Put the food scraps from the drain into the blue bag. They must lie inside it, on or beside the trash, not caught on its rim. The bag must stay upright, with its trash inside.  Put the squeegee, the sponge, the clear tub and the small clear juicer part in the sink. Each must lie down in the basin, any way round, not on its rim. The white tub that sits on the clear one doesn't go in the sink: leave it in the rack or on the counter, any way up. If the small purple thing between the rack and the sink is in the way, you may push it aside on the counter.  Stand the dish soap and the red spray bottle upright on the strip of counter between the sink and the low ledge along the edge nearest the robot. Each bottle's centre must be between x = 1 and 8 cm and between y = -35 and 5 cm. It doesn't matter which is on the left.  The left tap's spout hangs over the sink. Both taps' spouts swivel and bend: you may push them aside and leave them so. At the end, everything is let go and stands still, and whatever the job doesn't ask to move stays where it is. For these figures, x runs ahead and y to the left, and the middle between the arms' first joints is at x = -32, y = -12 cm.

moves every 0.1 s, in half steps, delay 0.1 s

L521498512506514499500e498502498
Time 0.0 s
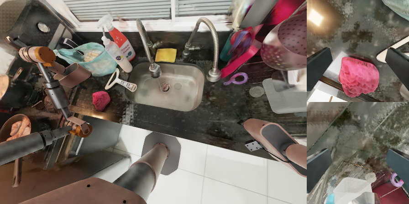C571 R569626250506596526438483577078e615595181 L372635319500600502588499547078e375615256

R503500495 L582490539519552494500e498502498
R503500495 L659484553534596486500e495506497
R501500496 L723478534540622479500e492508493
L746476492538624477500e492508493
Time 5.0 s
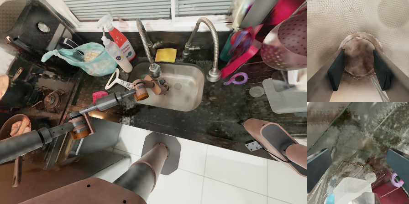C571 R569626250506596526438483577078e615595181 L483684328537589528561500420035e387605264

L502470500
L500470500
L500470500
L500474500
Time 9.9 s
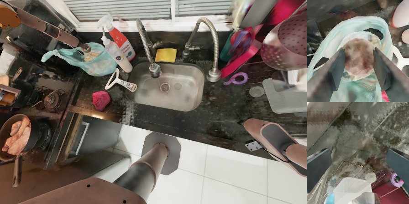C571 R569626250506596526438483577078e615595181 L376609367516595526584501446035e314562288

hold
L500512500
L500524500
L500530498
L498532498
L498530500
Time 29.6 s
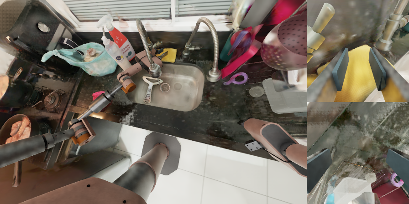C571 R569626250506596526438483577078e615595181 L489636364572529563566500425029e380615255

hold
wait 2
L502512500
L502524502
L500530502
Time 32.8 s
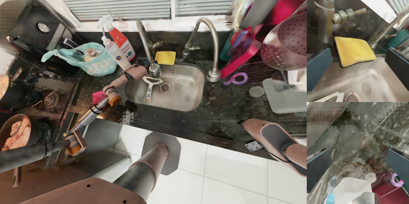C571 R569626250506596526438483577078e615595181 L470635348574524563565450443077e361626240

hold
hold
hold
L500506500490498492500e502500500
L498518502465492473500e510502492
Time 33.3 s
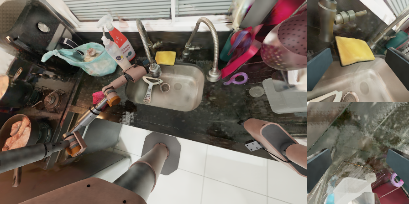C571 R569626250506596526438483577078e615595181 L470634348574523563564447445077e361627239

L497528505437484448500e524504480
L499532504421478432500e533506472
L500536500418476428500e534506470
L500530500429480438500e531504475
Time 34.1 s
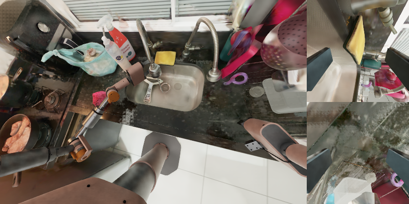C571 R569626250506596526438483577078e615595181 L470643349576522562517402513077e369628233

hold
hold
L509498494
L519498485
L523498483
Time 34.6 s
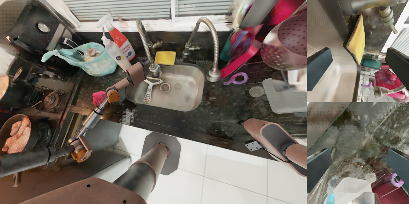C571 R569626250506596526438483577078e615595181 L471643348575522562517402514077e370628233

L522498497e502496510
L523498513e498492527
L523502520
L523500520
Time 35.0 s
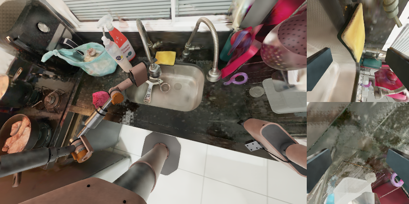C571 R569626250506596526438483577078e615595181 L476643349575522562517403514077e372627234

L515500513
L517498513
L520500516e502488528
L523498520e504486534
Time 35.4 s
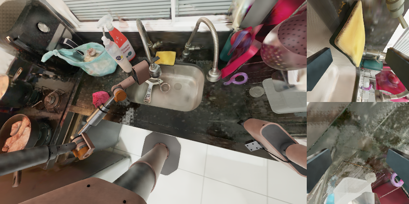C571 R569626250506596526438483577078e615595181 L480643351576522562516402515077e375625238

L522498518
L517500513
L508500507500500500460
L502500502500500500460
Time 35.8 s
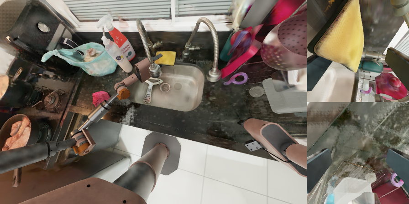C571 R569626250506596526438483577078e615595181 L483643354575522562517403514060e376623242

L500498500500500500460
L500498500500500500460
L500500500500500500471
L500502500502500500488
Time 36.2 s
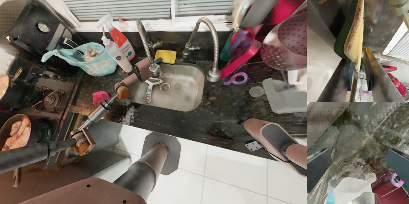C571 R569626250506596526438483577078e615595181 L483642354576521562516402514013e376623243

L500500500500500500488
L500500500500500500488
L495490495
L490482492
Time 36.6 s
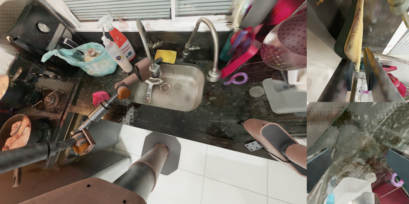C571 R569626250506596526438483577078e615595181 L483642354576521562517402514013e376623242

L487476489
L485474489e478508495
L487474489e475506499
L487474489
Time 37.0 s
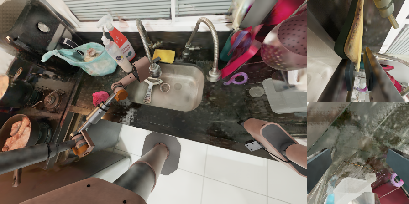C571 R569626250506596526438483577078e615595181 L480637352575522562516402514013e374624240

L488474490
L490476492
L495486495
L498494498e491500504
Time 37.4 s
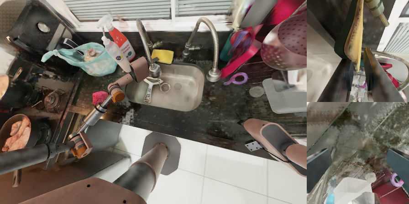C571 R569626250506596526438483577078e615595181 L479634350576522561517403515013e371625239

Le491500506
hold
hold
hold
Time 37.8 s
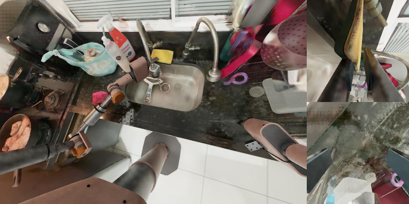C571 R569626250506596526438483577078e615595181 L478634350576522562517402514013e368625241

L499500494499504504490e485498514
L497506476493518514490e448490544
L487522452488532527490e411476577
L468540429484538536490e387460591
L450552423484534538490e391454582
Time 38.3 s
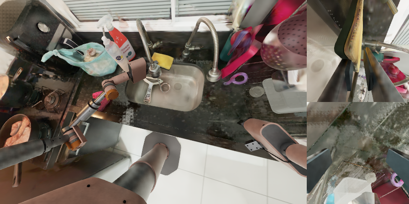C571 R569626250506596526438483577078e615595181 L476638341581539544535408517013e357622250

L454542443488522529490e424464554
L476520475495510513490e466482524
L493506495
hold
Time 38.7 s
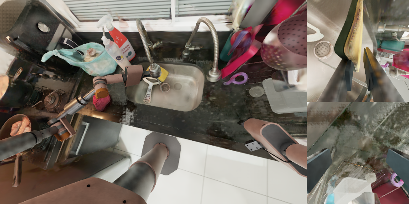C571 R569626250506596526438483577078e615595181 L470643334579552534548414518013e346616259

hold
hold
L508530474497512513490e508488517
L514592417487538542490e522462552
L495630378481558564490e532440577
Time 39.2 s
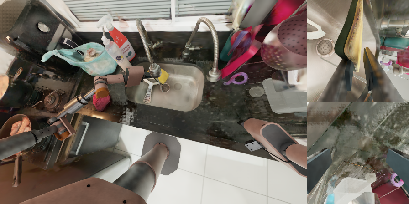C571 R569626250506596526438483577078e615595181 L471652326575563522561422514013e347614263

L477600398485550553490e527444566
L482540457493522524490e513472532
L494508493499504506490
hold
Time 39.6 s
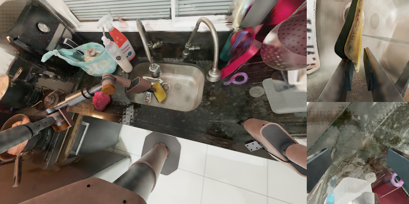C571 R569626250506596526438483577078e615595181 L468664313561579502579439503013e351607271

hold
hold
hold
L502500500500500500540
L500500500500500500540
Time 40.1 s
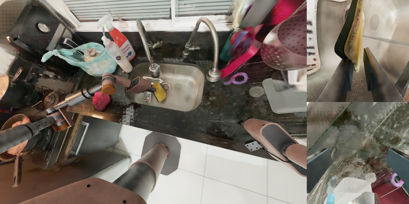C571 R569626250506596526438483577078e615595181 L468664313561579502579439503026e351607271

L500500500500500500540
L500500500500500500524
L500500500500500500512
hold
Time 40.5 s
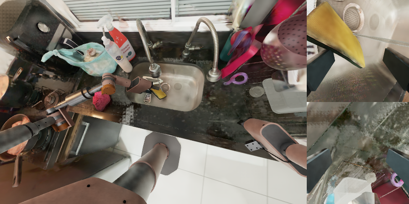C571 R569626250506596526438483577078e615595181 L468664313561579502579439503073e351607271

hold
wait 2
L494490499500500500505
L485480499500500500505
L482476500e493512485
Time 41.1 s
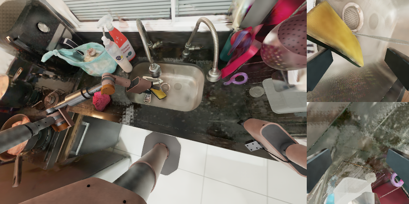C571 R569626250506596526438483577078e615595181 L468662313561579502579439503077e350607271

L480476500e494516483
L483478498
L484478500
L482478500
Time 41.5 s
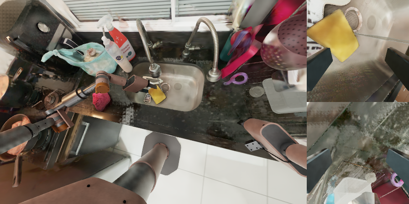C571 R569626250506596526438483577078e615595181 L464657313561579503579439503077e348608270

L484480500e492506493
L490488500e500508492
L498496500
hold
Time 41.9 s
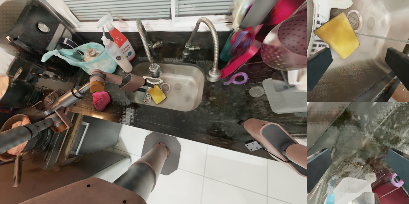C571 R569626250506596526438483577078e615595181 L461655313561579503579439504077e346608269

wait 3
L489494505503504503500e495494505
L462472515513510513500e485482518
L428442528526514525500e472464533
L395414544539518536500e461448544
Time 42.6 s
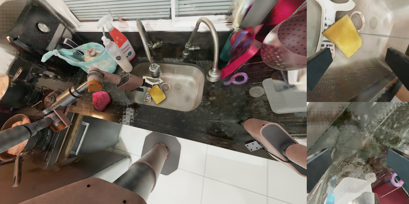C571 R569626250506596526438483577078e615595181 L454650315554584506584447494077e343604272

L372394553545518543500e453436547
L365382555546514543500e453432545
L372384549544508539500e455436537
L393400536534504531500e463448529
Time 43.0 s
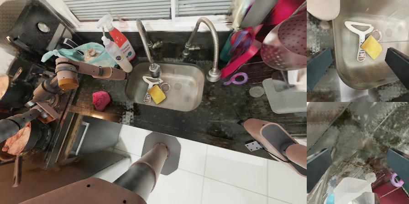C571 R569626250506596526438483577078e615595181 L428628326528591529594480473078e336594280

L433434521520502518500e477466517
L473472508510500506500e489486507
L494494501
hold
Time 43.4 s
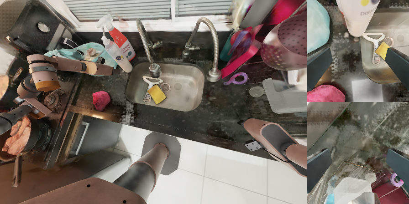C571 R569626250506596526438483577078e615595181 L419619329521590538595490470078e332587284

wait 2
L511430539520504500500e508476517
L526294597560514495500e518430543
L529252600570514493500e516418546
L515356548538506496500e510452525
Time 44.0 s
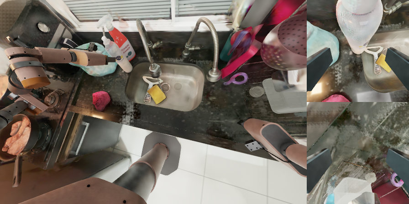C571 R569626250506596526438483577078e615595181 L422588343526573563593499463078e333581287

L504462507510502500500
hold
hold
hold
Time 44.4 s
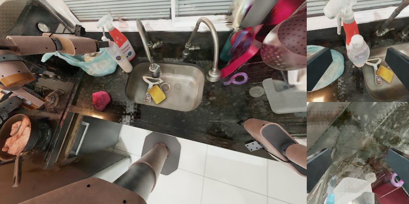C571 R569626250506596526438483577078e615595181 L423584343527571565592500462078e334576290

hold
R501500504502504500500e498502500
R501500514504512501500e491510506
R502498528509524502500e482518512
R503498540513536505500e473526516
R503496549518546506500e465534518
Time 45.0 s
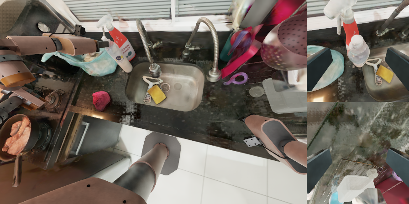C571 R570626255510595531452477585078e611598183 L423584343527571565592500462078e334576290

R505496552521554510500e456540522
R506496554523562513500e449544522
R509496551524568515500e441548521
R510496545524570517500e435548523
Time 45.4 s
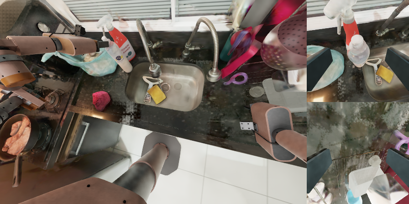C571 R572625266518590540496460592078e602606187 L423584343527571565592500462078e334576290

R512500536523574520500e433546519
R515504529523576520500e432544515
R517506521521574520500e431542511
R517510511519568520500e432538507
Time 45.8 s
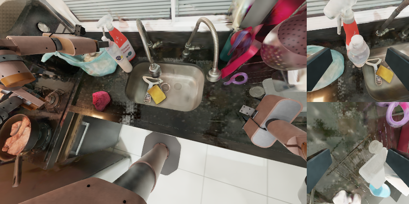C571 R576625272529586542550449571078e589615190 L423584343527571565592500462078e334576290

R515512503517564519500e435534504
R513514495514556515500e443528502
R509514494511546512500e453522500
R507512494506534509500e466514502
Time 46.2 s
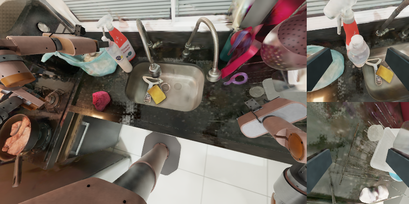C571 R580627272535585538578451538078e578621191 L423584343527571565592500462078e334576290

R503508495503520505500e478508501
R502504498501508504500e492504500
hold
hold
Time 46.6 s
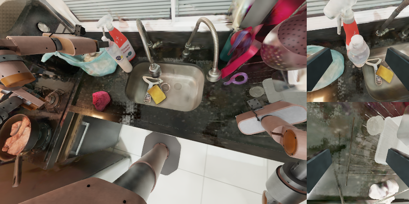C571 R580628271536586536583453530078e574622192 L423584343527571565592500462078e334576290

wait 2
R501496512507506503500e490502502
R503486540523524509500e460510513
R512476571537548520500e420516528
R521476585548566530500e387516537
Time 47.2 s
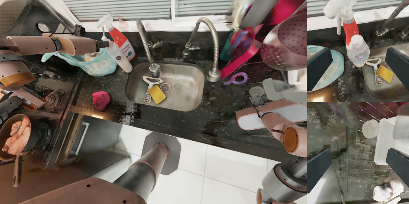C571 R581626278537583541590456507078e565624194 L423584343527571565592500462078e334576290

R532486579551578536500e365512536
R538508559547582537500e354502533
R536534535536578535500e354494526
R525552513527566529500e369486519
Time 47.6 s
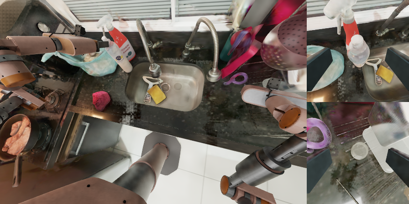C571 R590626291543578546582487444078e541625200 L423584343527571565592500462078e334576290

R512552499517550523500e394484511
R503540495507530515500e434486507
R500518498501512506500e474494504
R498504500
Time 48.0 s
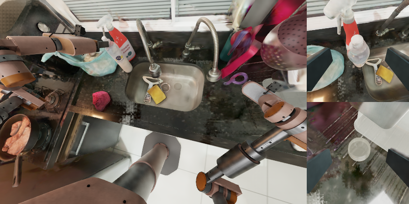C571 R591634291545579541567500425078e525622202 L423584343527571565592500462078e334576290

hold
hold
hold
R505510505500500500482
R510520508500500500482
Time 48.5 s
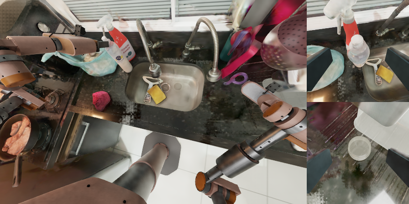C571 R591634292546579541567500425067e526623202 L423584343527571565592500462078e334576290

R514524509500500500494e549516483
R514524509e565518479
R518524508
R516524509
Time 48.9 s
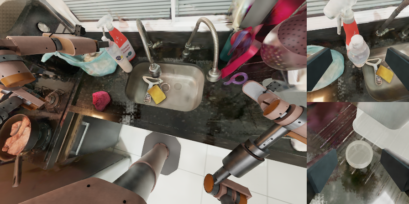C571 R595639293546579541566500425061e534625200 L423584343527571565592500462078e334576290

R512524510e538508487
R512522508e544508486
R512516506
R505508503500498498472
